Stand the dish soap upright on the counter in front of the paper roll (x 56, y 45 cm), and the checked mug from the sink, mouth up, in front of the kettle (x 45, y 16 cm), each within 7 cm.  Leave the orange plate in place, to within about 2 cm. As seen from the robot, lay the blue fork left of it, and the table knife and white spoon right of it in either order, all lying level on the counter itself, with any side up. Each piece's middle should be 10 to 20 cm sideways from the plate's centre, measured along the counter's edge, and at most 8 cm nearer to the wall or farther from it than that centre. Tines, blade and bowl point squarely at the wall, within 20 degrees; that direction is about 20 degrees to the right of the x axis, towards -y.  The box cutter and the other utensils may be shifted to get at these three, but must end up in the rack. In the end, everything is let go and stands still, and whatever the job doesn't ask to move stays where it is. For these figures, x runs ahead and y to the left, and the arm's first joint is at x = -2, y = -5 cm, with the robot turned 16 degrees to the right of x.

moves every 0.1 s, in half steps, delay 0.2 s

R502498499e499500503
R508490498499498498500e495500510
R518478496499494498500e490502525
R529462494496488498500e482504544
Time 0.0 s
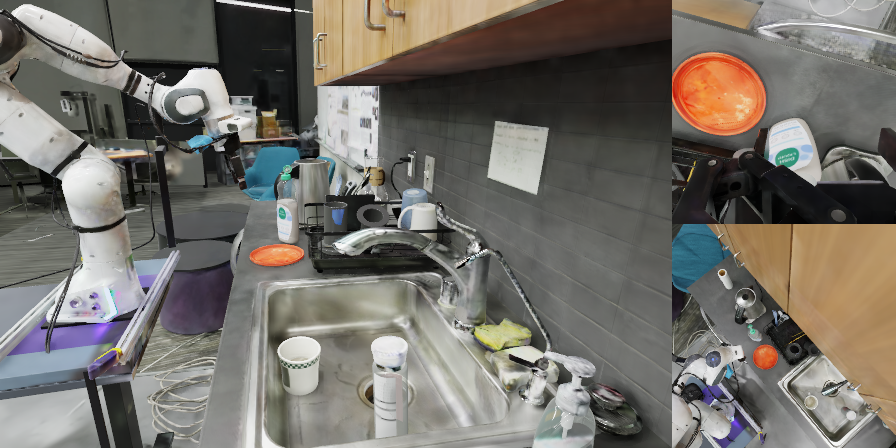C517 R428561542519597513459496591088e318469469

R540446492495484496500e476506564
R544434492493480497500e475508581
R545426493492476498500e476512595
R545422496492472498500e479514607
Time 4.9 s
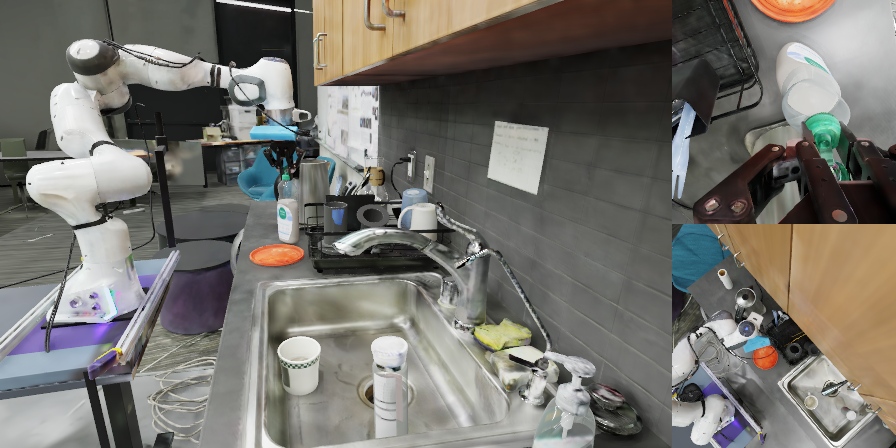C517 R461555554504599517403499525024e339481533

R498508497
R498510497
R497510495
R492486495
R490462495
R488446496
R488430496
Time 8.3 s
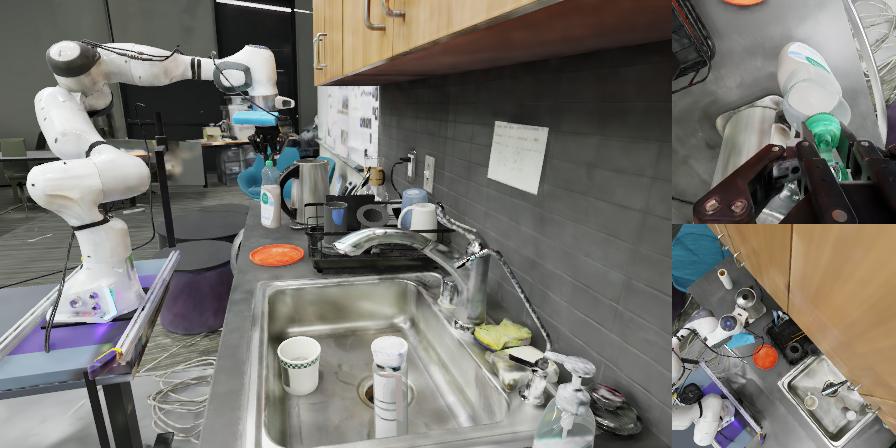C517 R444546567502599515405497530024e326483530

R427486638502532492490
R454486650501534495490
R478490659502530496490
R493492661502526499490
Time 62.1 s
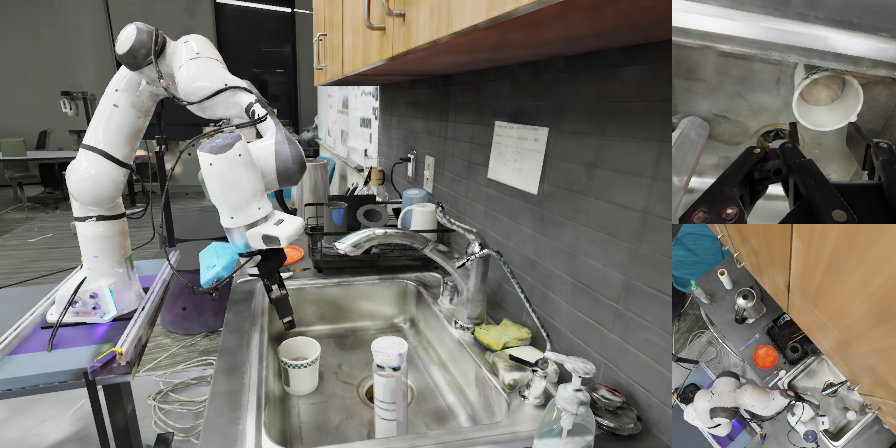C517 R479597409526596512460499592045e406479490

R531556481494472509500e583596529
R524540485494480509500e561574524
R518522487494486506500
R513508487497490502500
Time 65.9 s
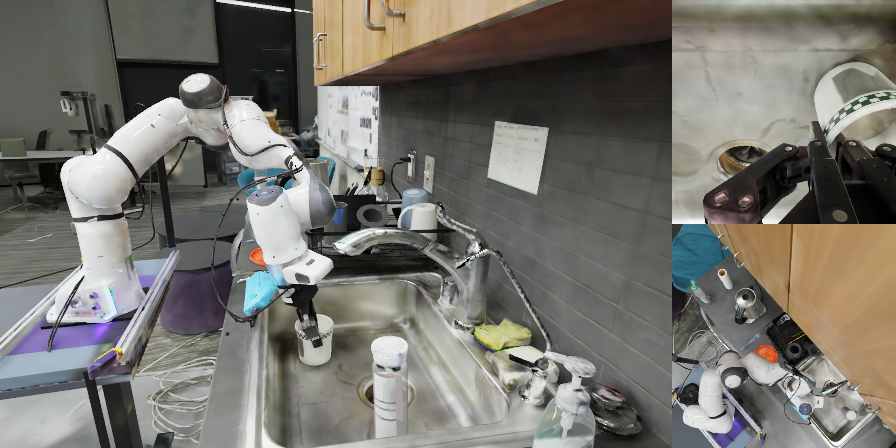C517 R490622430526597505484499599009e418504516

R497504499
R497504499
R496504500
R496504500
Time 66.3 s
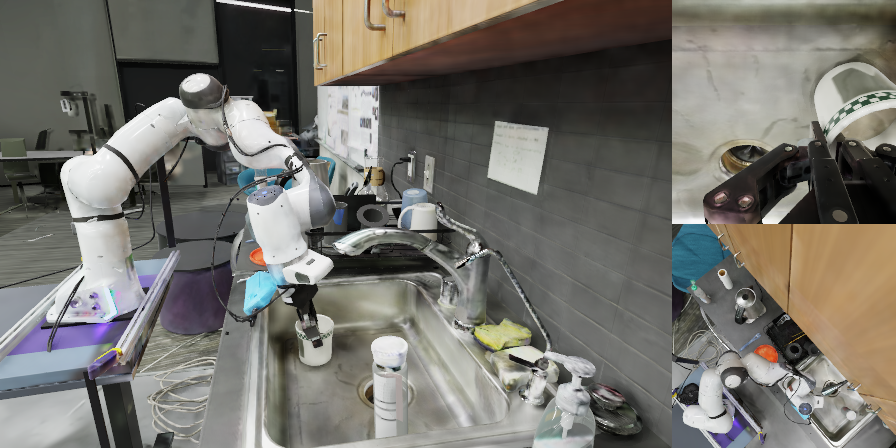C517 R490622430526597505484499599009e418504516

R488482500
R481462500
R469424500
R460390499
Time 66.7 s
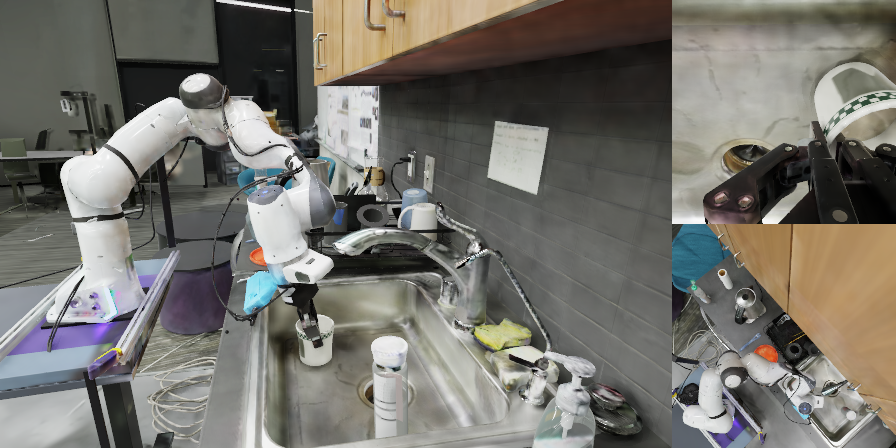C517 R490622430526597503485501599008e417504517

R454360505
R451344516511498498492
R449348524517498497492e415408510
R447358528518500496492e418416508
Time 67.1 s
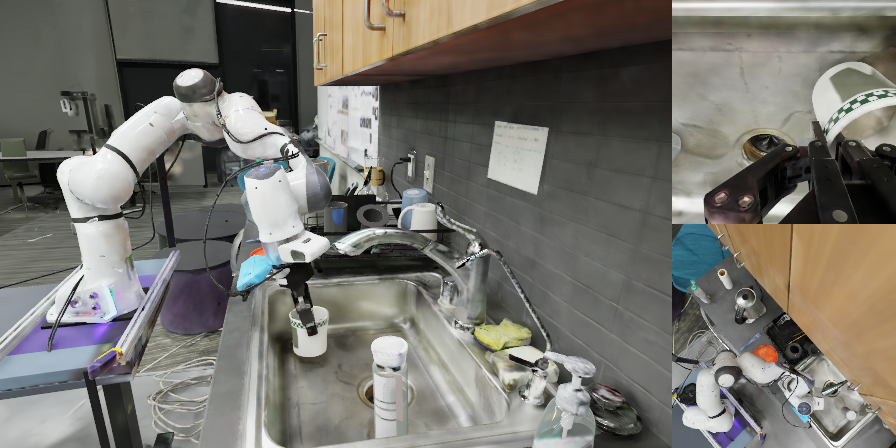C517 R487609426524597497485507599008e413500519

R451390527518500498492
R456418524516500500492
R466452525515500502492
R471476522514500503492
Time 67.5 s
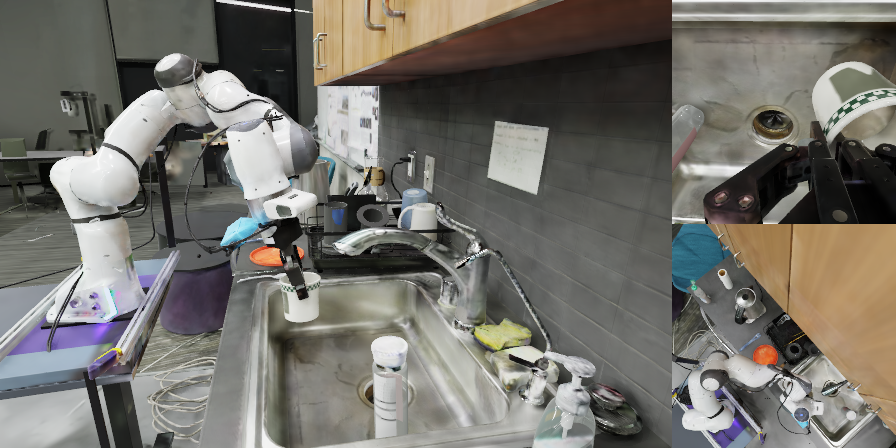C517 R483589426526596498485506599008e404492522

R476488522514498503492
R479490520512498504492
R481488519512498504492
R481488519511498503492
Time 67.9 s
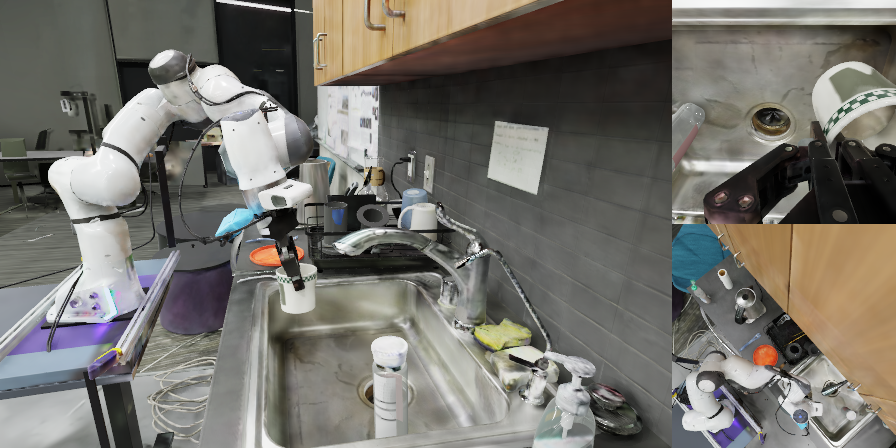C517 R482586426526596499485505599008e401490523

R486488516510500501492
R490490511509500499492
R495494508
R498498504
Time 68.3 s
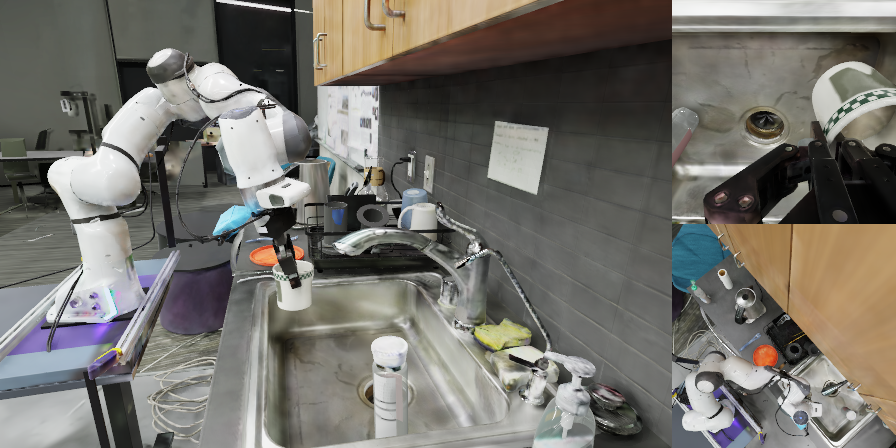C517 R480585428525597502484502599008e400489522

hold
hold
hold
hold
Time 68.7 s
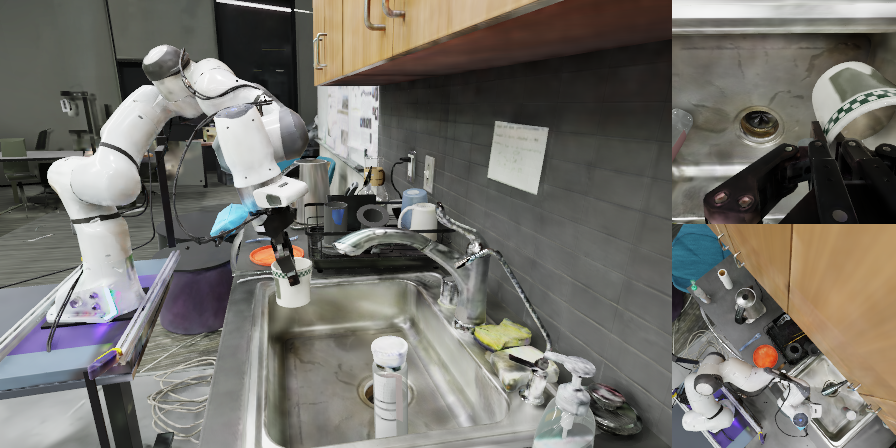C517 R479585429526597505484499599008e399487521

hold
R501502497
R500502496
R486498520498498501492
R471496544498494501492
R446490584498490501492
R424484617498486501492
R412482643498482501492
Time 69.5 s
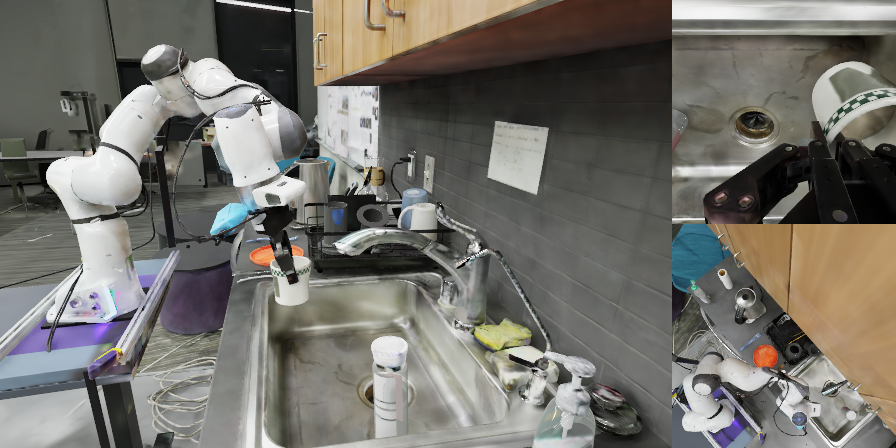C517 R477584434525597506482498598008e393486525

R405482652497480502492
R407484655496482500492
R411484653494482501492
R418484653493482500492
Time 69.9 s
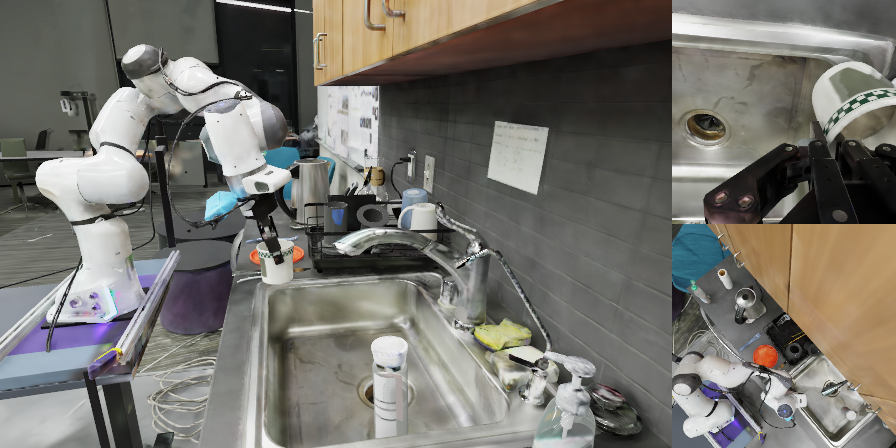C517 R467582455524596511473495596008e377485535

R425486654492484498492
R435488655492484498492
R445488655492484495492
R455490656496484493492
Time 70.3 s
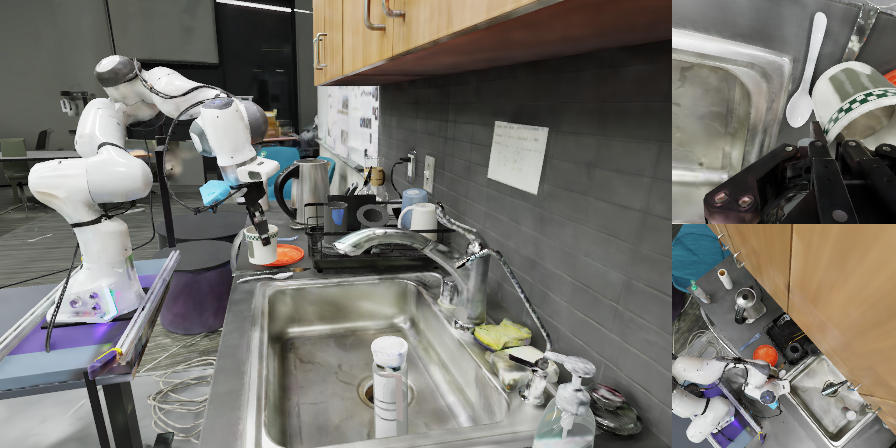C517 R455582481520597515462494592008e351492544

R461490659498484492492
R464492660498484492492
R467496661499484494492
R468500662499484494492
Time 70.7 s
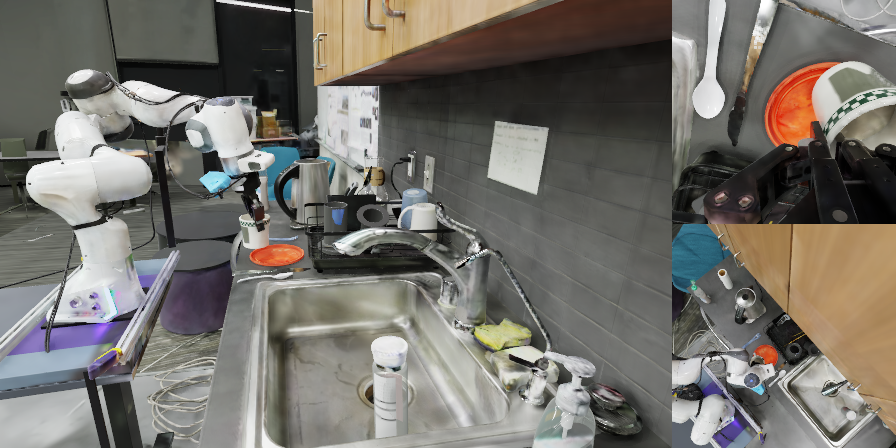C517 R447581508517597516452494588008e327501545

R473500667500484493492
R478500671501484495492
R480500674501484495492e456538489
R488506676500488496492
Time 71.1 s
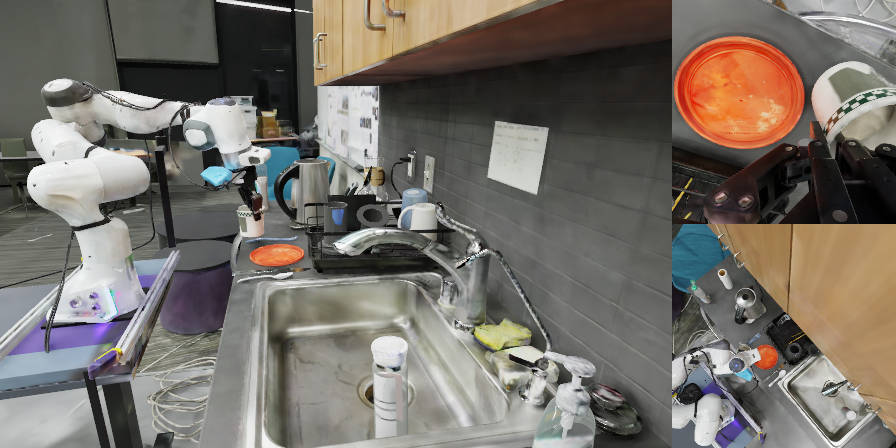C517 R440581534516597518443494582008e311507540

R494514677501492497492
R504528668
R513538656
R523550608500502493492
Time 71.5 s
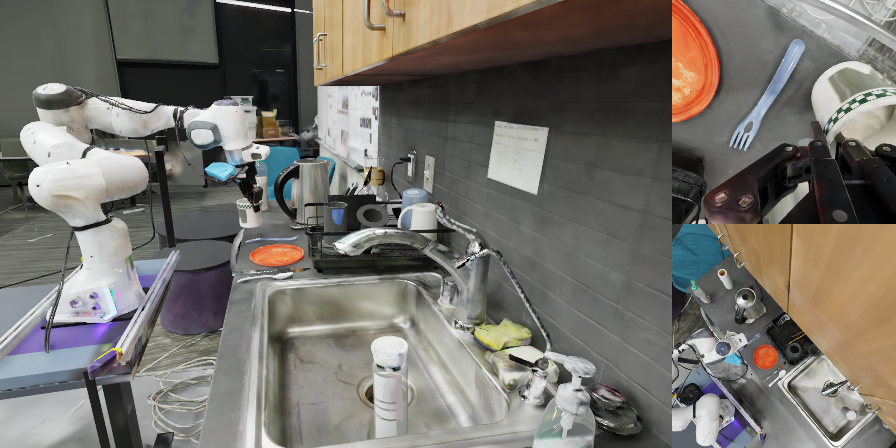C517 R433583564513597520436493577008e306511538

R532558565500504493492
R538542528502504492492
R537524510503506493492
R534508505503504493492
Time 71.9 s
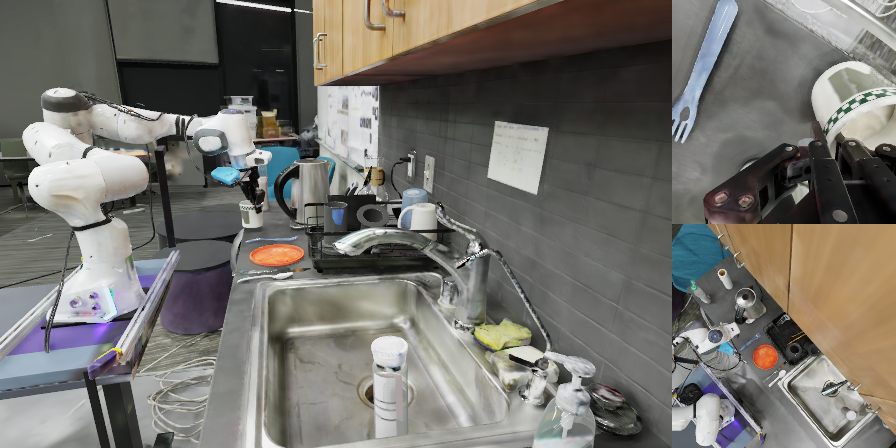C517 R432591577513597519436494576008e306513540

R529500508503504493492
R525500510503502493492
R523500511503502493492
R521502508503502493492
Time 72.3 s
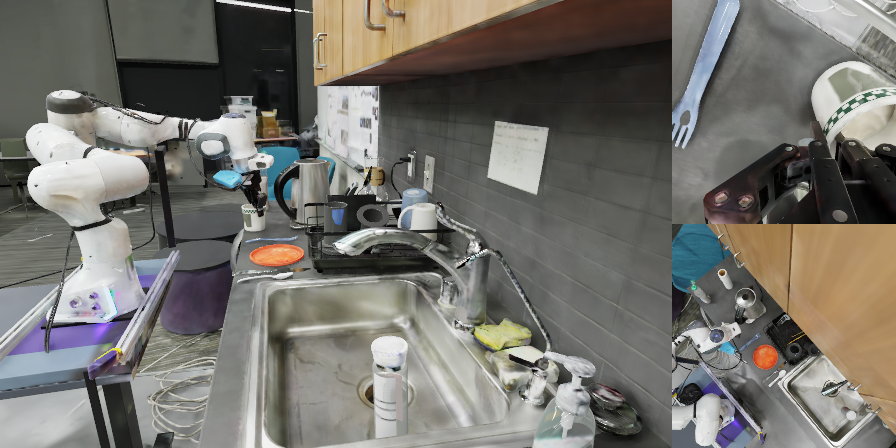C517 R434591577514597519437494577008e307515542

R516504504
R512504500
R504502500
hold
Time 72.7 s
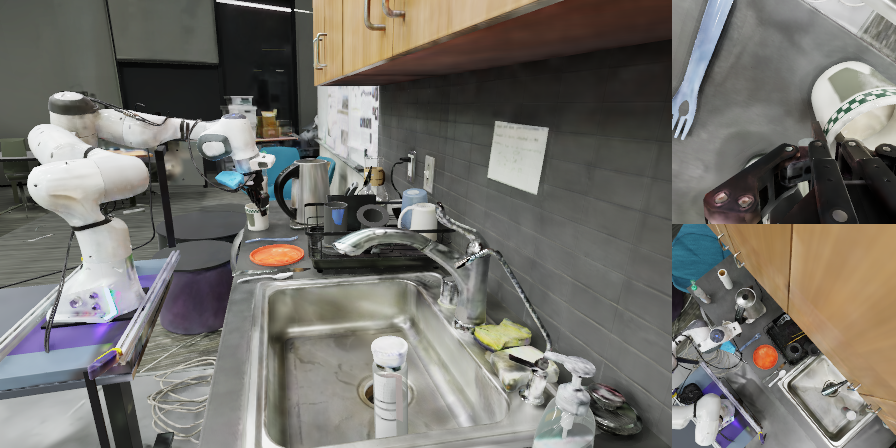C517 R436591578516597520438494578008e308516542

hold
hold
hold
hold
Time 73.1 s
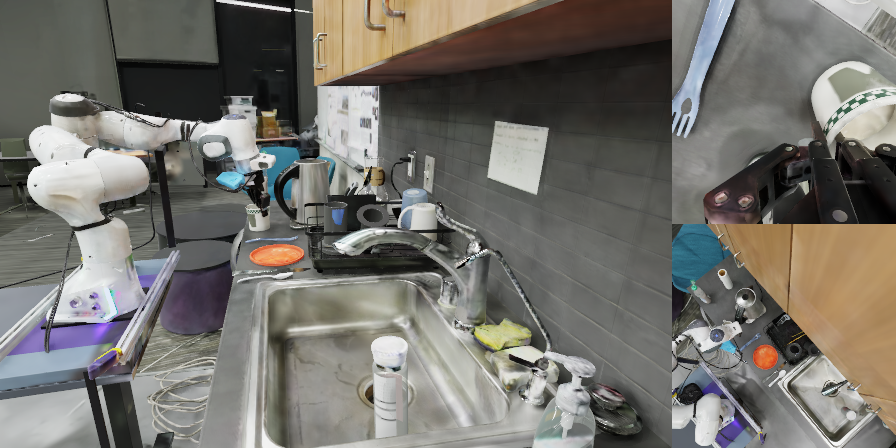C517 R437592578517597520438495578008e308517543

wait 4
R497498499500500500528
R497498499501500502528
R497498499501500502527
R496502498499500503518
R493506497499500503509
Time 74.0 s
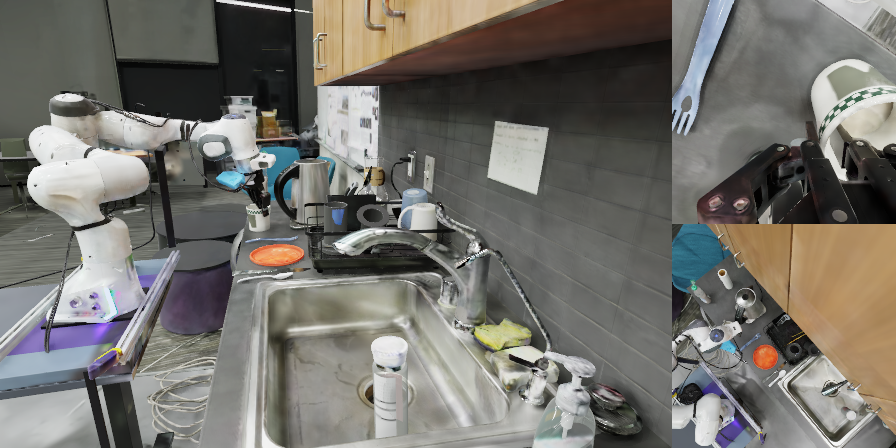C517 R437591578518596520437495578022e308517543

R493506497
R493506497
R493506497
R495506496
R495506496
R495504496
R497504495
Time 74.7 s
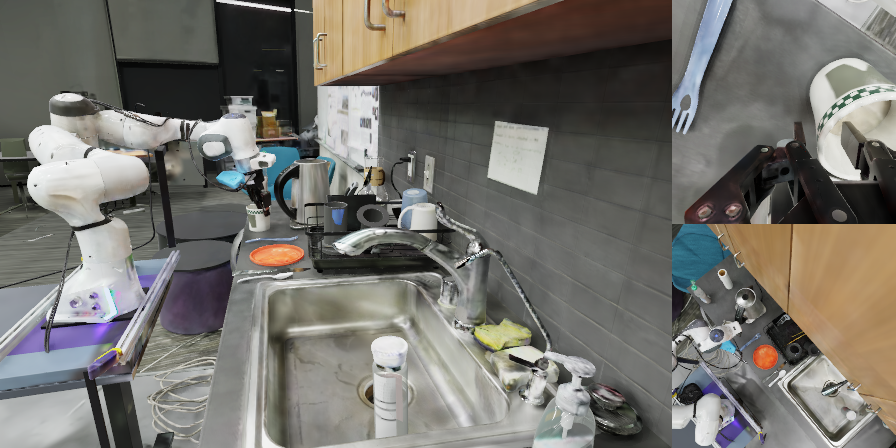C517 R437591578517596520437495578036e308516543

R494474490
R489446486
R475404482
R464372482
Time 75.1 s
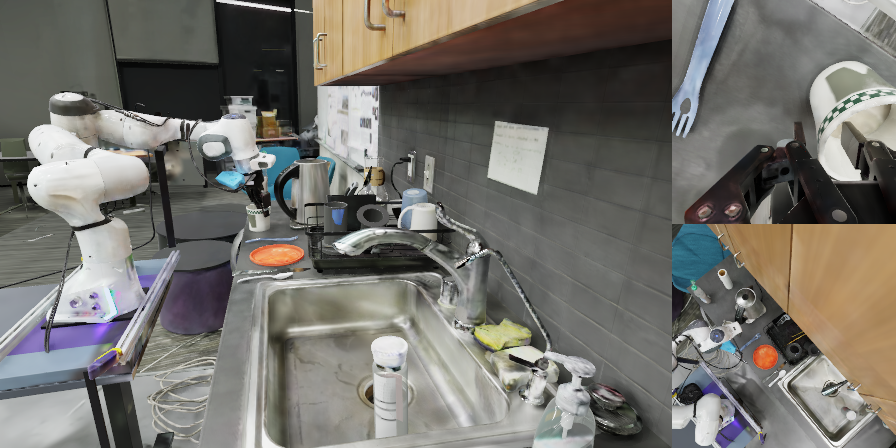C517 R437591578517597520437495578036e308516542

R444358489
R432356497
R437384501
R449410501
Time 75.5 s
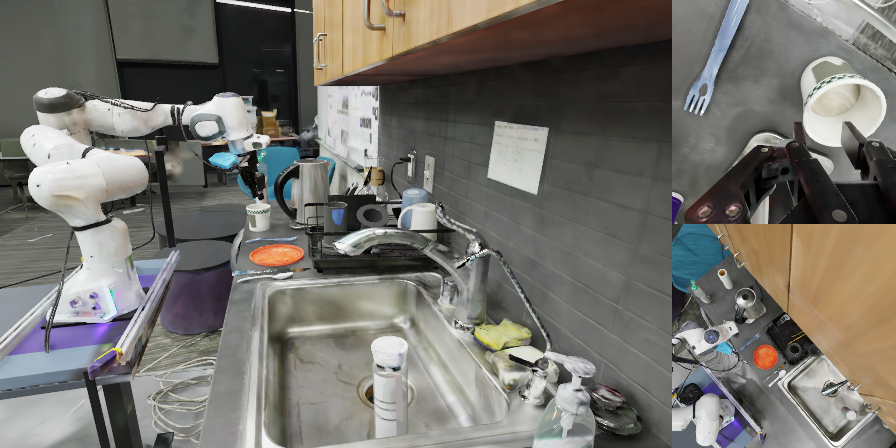C517 R432573576517596520436495577036e304512537

R471448499
R488472496495504499500
R500486496495504499500
R502490496495504499500
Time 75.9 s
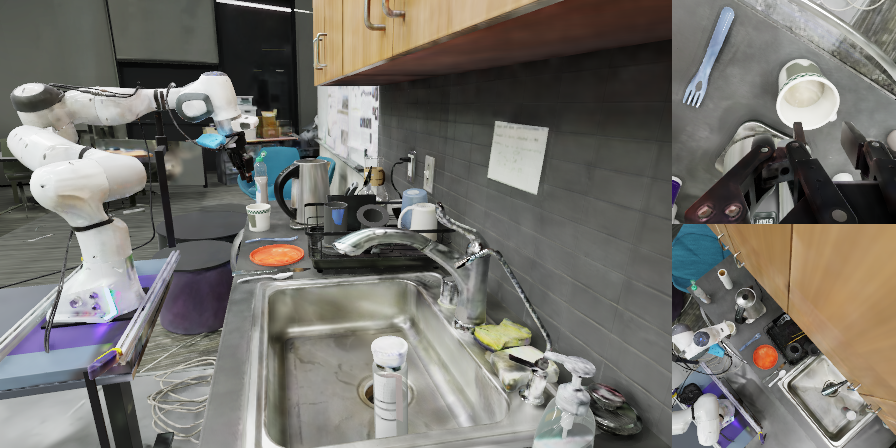C517 R424560576516596522436493576036e298509530

R502490496496504498500
R503490498496504498500
R502488499
R503490501
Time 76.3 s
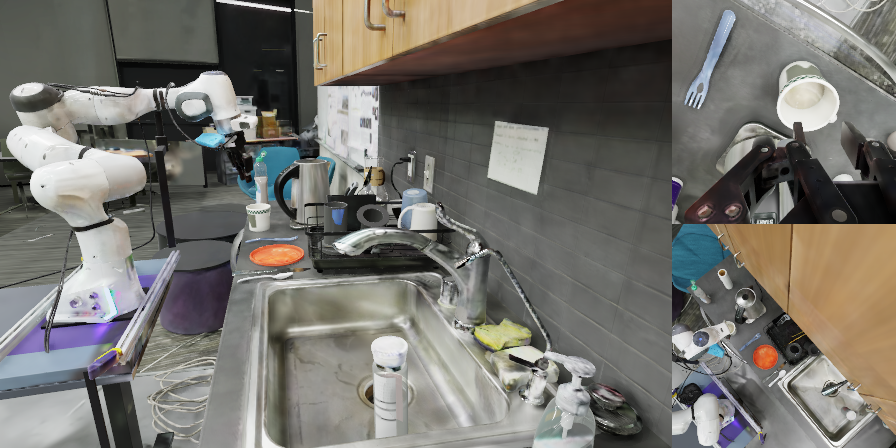C517 R424560576516596521436493577036e298509530

R503492501
R504496500
R503498498
hold
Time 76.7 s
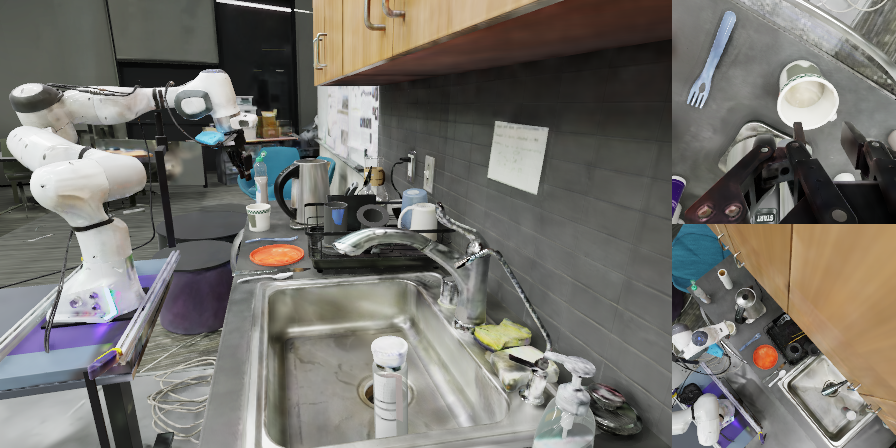C517 R424559576516597520437494577036e298510530

hold
hold
hold
hold
